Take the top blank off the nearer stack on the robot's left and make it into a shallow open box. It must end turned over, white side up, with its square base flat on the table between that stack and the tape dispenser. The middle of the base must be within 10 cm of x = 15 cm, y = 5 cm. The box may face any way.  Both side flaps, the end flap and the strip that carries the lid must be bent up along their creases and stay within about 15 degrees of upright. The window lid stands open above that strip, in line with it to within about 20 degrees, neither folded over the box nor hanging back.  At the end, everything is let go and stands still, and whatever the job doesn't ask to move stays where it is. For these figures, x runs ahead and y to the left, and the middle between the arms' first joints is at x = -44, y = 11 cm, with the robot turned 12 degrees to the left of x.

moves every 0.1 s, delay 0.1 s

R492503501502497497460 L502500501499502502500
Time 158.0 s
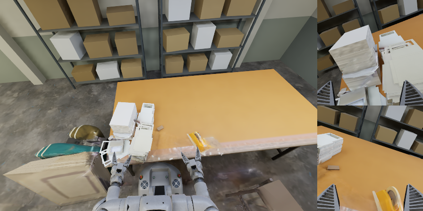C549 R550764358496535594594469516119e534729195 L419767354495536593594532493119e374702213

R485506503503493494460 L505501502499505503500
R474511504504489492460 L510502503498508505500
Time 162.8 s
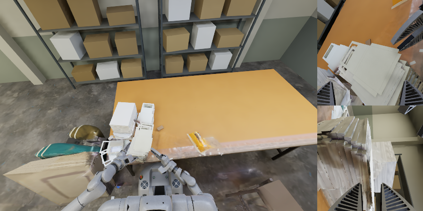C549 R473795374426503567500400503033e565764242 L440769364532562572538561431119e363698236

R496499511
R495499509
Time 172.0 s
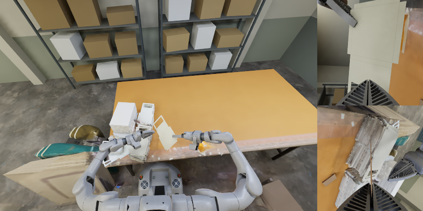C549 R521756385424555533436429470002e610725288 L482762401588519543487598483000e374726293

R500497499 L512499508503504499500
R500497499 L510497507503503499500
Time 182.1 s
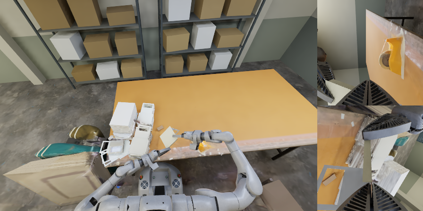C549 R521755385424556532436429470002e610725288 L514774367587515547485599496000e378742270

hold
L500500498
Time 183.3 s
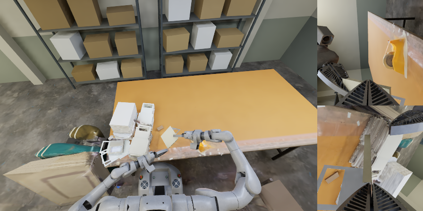C549 R522757387425558533434434466002e609726291 L508768359588515546484599498000e371732265

R512519513508494489499 L476491482
R506511509505495493499e501493507 L483497484
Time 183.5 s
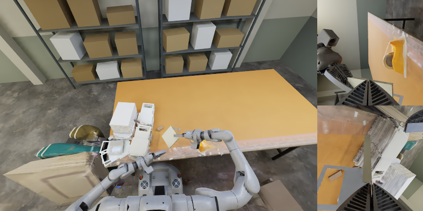C549 R526762389429562534430441460002e608726293 L503764357587514547485599499000e368727263

R505510509505495494499e504488505 L482502482497500500500
R516515518509495489499 L474495483
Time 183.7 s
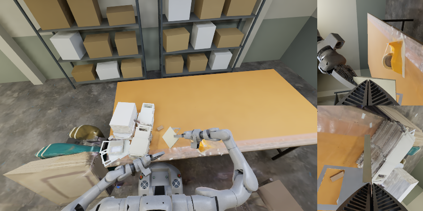C549 R526764390430564532429445456002e607726294 L499763355587514547485599499000e366720260

R509510512506496492499 L483501484
R505511510506495493499 L484506481496501500500e497489479
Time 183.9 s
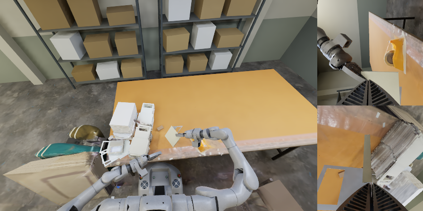C549 R528766394433566534427452451002e607725295 L495763352587515547485599498000e364715258

R511520514508493489499e503493503 L476497483e498490470
R512524516509492488499e503492502 L483502485497500499500
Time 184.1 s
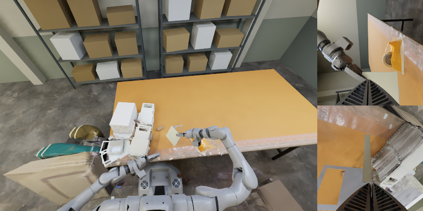C549 R530772395436570533427459445002e607724296 L490760350588514546485599500000e364713254

R517518521511493487499 L496508489497500499500
R515522520511493487499 L500503498
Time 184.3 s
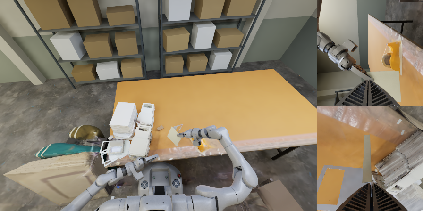C549 R534777399442573536426471439002e608723297 L489762348588514546485599497000e364712251

R513526518510492487499
R507515511506495493499 Le502506494
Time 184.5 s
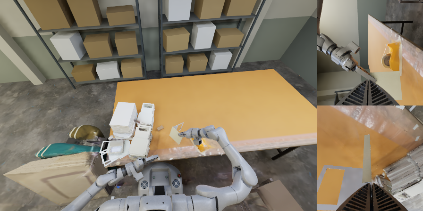C549 R537783403447576538428482433002e607724297 L489762347588514546485599497000e364713251

R505515511506496494499 Le502506494
R508524512507495492499
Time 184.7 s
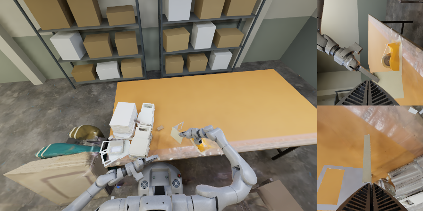C549 R539785405449576540429488431002e607724297 L489762348588514546486599497000e364713250

R506525510506495493499
R503521507504497495499
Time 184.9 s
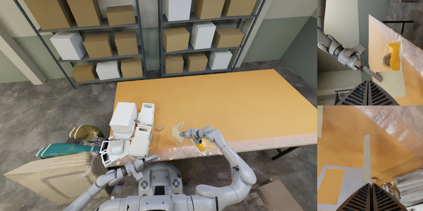C549 R540790407451577541431495428002e607725296 L489762348588514546486599497000e364714250

R502520504502498497499
R502519502
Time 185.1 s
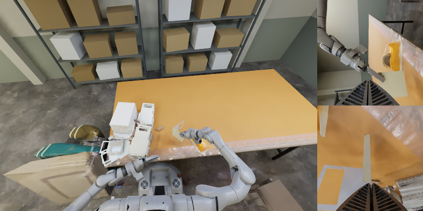C549 R541793409453577542432498427002e606726296 L489762348588514546486599497000e364714250

R502516501501499499499e495511497
R501514500e495511497
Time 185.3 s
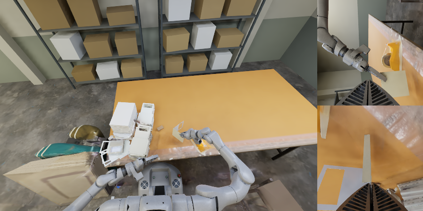C549 R542795409453577543432500426002e606728296 L489762348588514546486599497000e364714250

R499513498500500499499
R499508499
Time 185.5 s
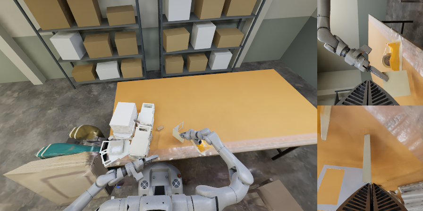C549 R541798409453578542433500426002e605729295 L489762348588514546486599497000e364714250

R500507501
R501508500
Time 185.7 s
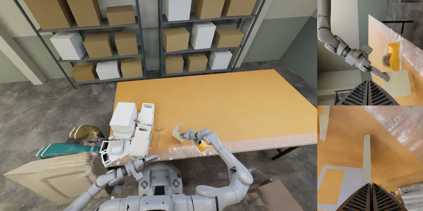C549 R541798409453577543432500426002e605730295 L489762348588514546486599497000e364714250

R501509500
R501509500
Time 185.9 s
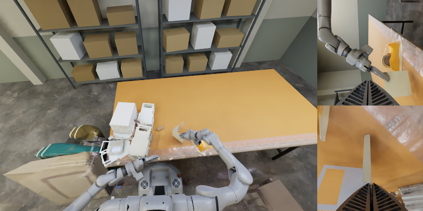C549 R541799409454578543432500426002e605730295 L489762348588514546486599497000e364714250

R500509499
R500507499
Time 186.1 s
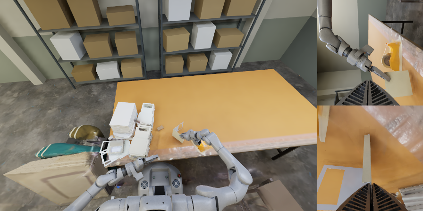C549 R541800409453577543432500426002e605730295 L489762348588514546486599497000e364714250

R501505499
R501504500
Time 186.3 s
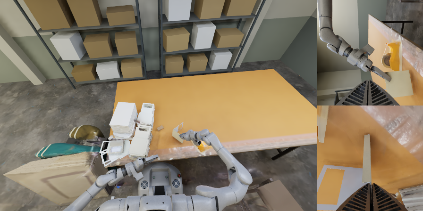C549 R541800409453577543432500426002e604730295 L489762348588514546486599497000e364714250

R501504500
R501504500
R501503500
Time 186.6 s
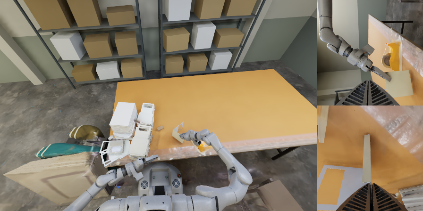C549 R541801409454578543432500426002e604731295 L489762348588514546486599497000e364714250

R501502500
hold
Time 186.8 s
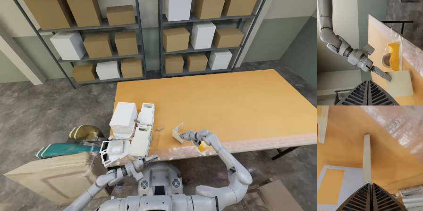C549 R541801409454578543432500426002e604731295 L489762348588514546486599497000e364714250

hold
R500501500500500500514
R500501500500500500509
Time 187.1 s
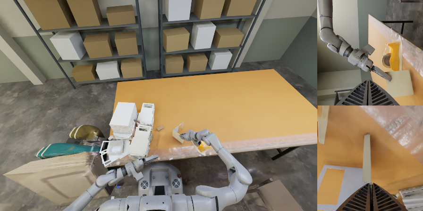C549 R541801409454578543432500426003e604731295 L489762348588514546486599497000e364714250

R500500500500500500506
hold
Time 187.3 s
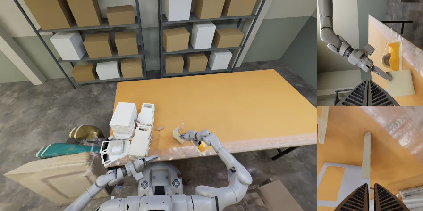C549 R541801409454578543432500426010e604731295 L489762348588514546486599497000e364714250

hold
hold
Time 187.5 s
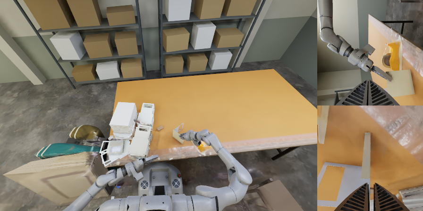C549 R541801409454578543432500426008e604731295 L489762348588514546486599497000e364714250

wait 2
R500490500
R500481500
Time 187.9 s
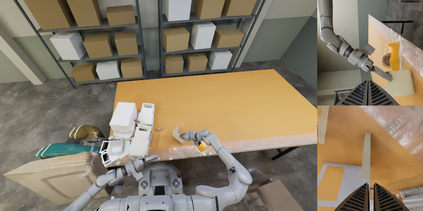C549 R541801409454578542432500426008e605730295 L489762348588514546486599497000e364714250

R501482501
R501490502
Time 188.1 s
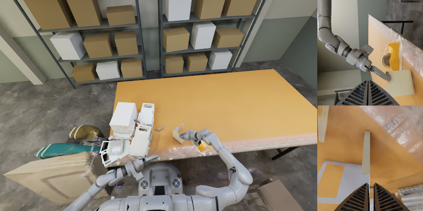C549 R541798409454578543432500426008e605730295 L489762348588514546486599497000e364714250

R500495501
R500496501
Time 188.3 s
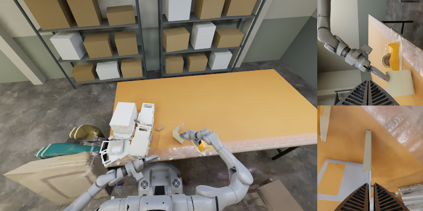C549 R541798409454578543432501426008e605729295 L489762348588514546486599497000e364714250

R500496501
R499496501
R499496500
R500498500
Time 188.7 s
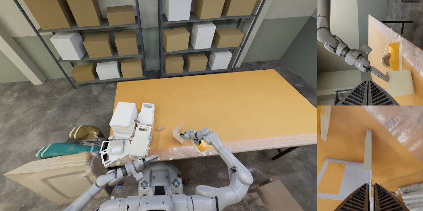C549 R541797409454578543432500426008e605729296 L489762348588514546486599497000e364714250

hold
hold
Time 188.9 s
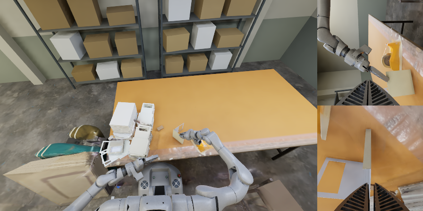C549 R541797409454578543432500426008e605729296 L489762348588514546486599497000e364714250

hold
R500500500500500500492
R500500500500500500492
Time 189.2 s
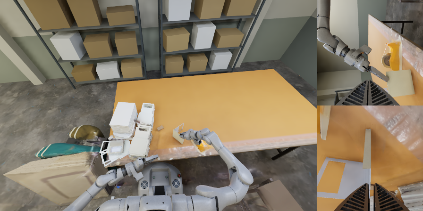C549 R541797409454578543432500426001e605729296 L489762348588514546486599497000e364714250

hold
hold
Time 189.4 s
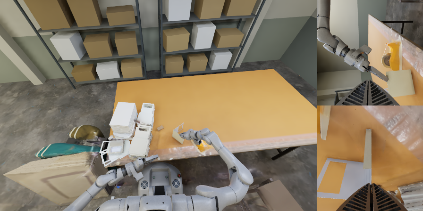C549 R541797409454578543432500426001e605729296 L489762348588514546486599497000e364714250

hold
R498496498506500494500
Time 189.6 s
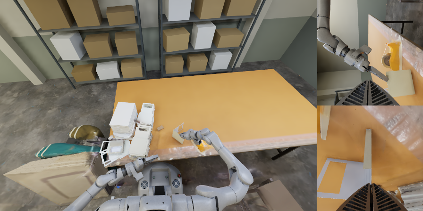C549 R541797409454578543432500426001e605729295 L489762348588514546486599497000e364714250

R496491495512500488500
R487501483514499486500
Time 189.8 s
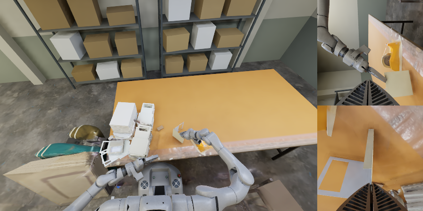C549 R541793410460576551433513427001e607729293 L489762348588514546486599497000e364714250

R483510476513499486500
R480516472512499486500
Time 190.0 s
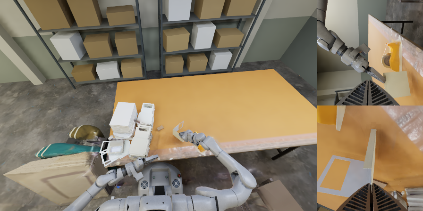C549 R538793407467574559435527429001e608729289 L489762348588514546486599497000e364714250

R480515474513499486500e491525479
R476518472507499493500e489526483
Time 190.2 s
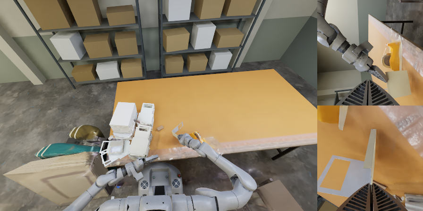C549 R536795404475570567439542433001e607733285 L489762348588514546486599497000e364714250

R471522467
R475518473498500501500
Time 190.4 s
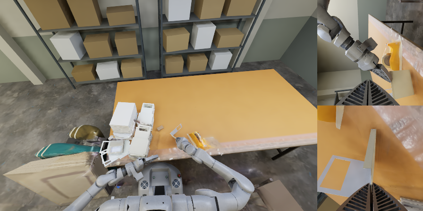C549 R531798398476570567439543434001e605737282 L489762348588514546486599497000e364714250

R475522473494500505500
R476525473491500508500
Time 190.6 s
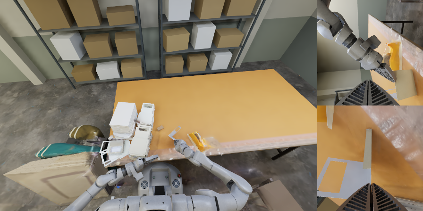C549 R526802393474571565438540432001e603740281 L489762348588514546486599497000e364714250

R480524477491500509500
R482527482489500510500e500501497
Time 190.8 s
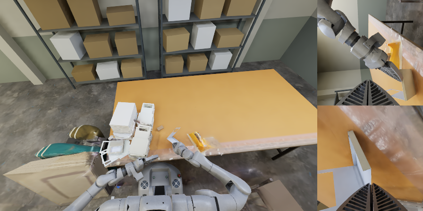C549 R522806388470574560436532430001e602741280 L489762348588514546486599497000e364714250

R485531484488500512500e500500498
R490523491491500509500
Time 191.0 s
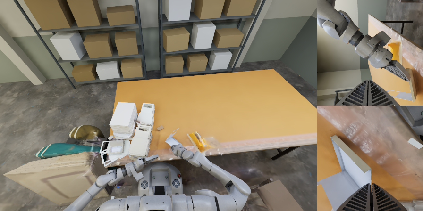C549 R519812385464576554434520427001e602741279 L489762348588514546486599497000e364714250

R494522493492500508500
R494524493492500508500
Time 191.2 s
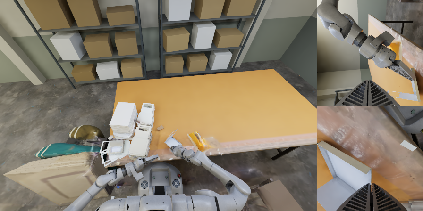C549 R519817384460577550433513427001e602742279 L489762348588514546486599497000e364714250

R495521496493500507500
R495517497494500506500
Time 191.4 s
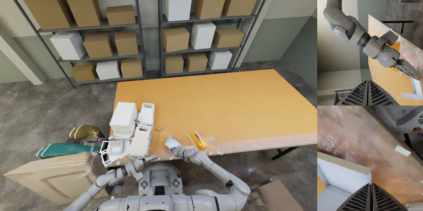C549 R518821382456578545433505426001e602742279 L489762348588514546486599497000e364714250

R496508500497500503500
R497506500
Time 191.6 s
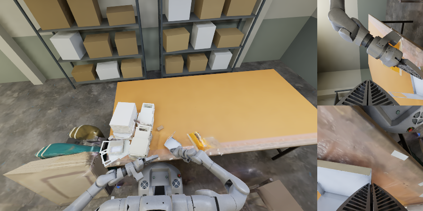C549 R518823383455578543433502426001e601743279 L489762348588514546486599497000e364714250

R497508499
R497509498
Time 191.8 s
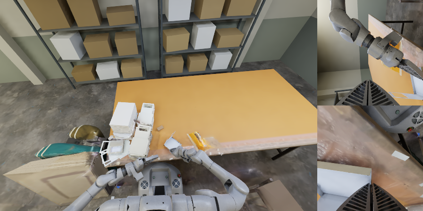C549 R518825383455578543433502426001e601743279 L489762348588514546486599497000e364714250

R496508498
R497507498
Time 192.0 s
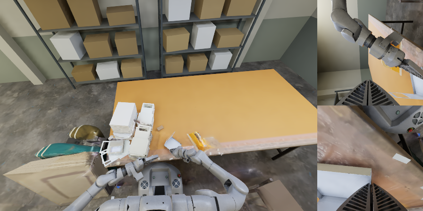C549 R518826383455578543433502426001e600744279 L489762348588514546486599497000e364714250

R497507498
R497508498499500501500
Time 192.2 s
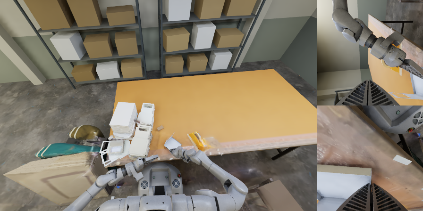C549 R518827383455578544433502426001e600744279 L489762348588514546486599497000e364714250

R496507497
R497504498
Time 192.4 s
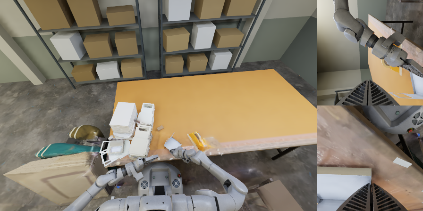C549 R518828383455578543432501426001e600744279 L489762348588514546486599497000e364714250

R497502498
R497502498
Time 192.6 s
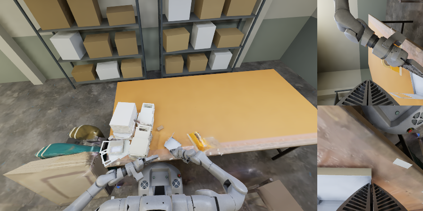C549 R517828383455578543432501426001e600745279 L489762348588514546486599497000e364714250

R497502498
R497502498
R497501498
R498501499
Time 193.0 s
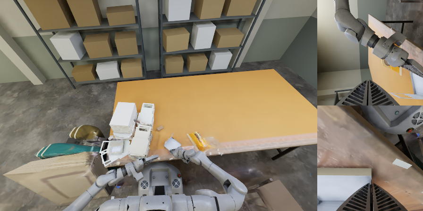C549 R517829383454578543432501426001e600745279 L489762348588514546486599497000e364714250

hold
hold
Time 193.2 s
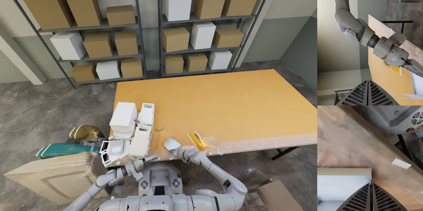C549 R517829382454578543433501426001e600745279 L489762348588514546486599497000e364714250

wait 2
R500500499500500500516
R500500500500500500516
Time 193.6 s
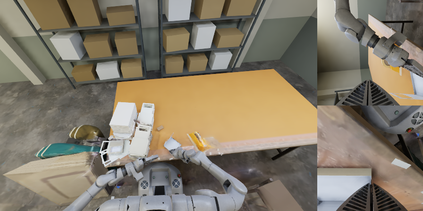C549 R517829382454578543433501426003e600745279 L489762348588514546486599497000e364714250

R501500500500500500513
hold
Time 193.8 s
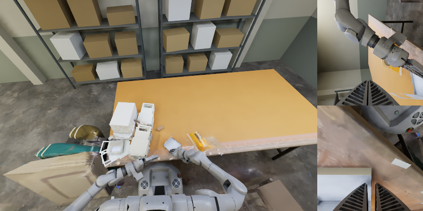C549 R517829382454578543433501426015e600745279 L489762348588514546486599497000e364714250

hold
hold
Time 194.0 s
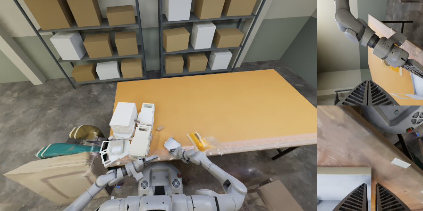C549 R517829382454578543433501426015e600745279 L489762348588514546486599497000e364714250

hold
R501492499
R502483498
R509468493
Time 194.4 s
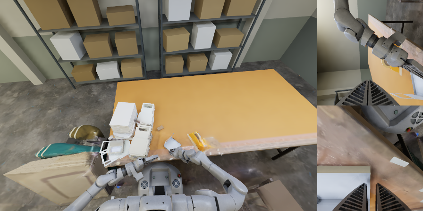C549 R516825382453577543433500426015e601743279 L489762348588514546486599497000e364714250

R515458487
R520457482
